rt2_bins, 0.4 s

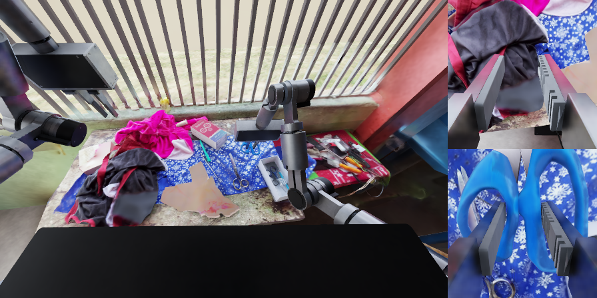R 557 -116 109, 26 4 -97, 5 -100 -2, 24. L 501 331 337, 15 0 -99, 0 -100 0, 23. Base. Head 0 52. Camera 145 0 611, 62 0 -78, -1 -100 0

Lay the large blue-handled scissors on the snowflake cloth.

0 174 52 66 124 129 130 255 128 128 128 128 128 128 194 128 128 128 128 128
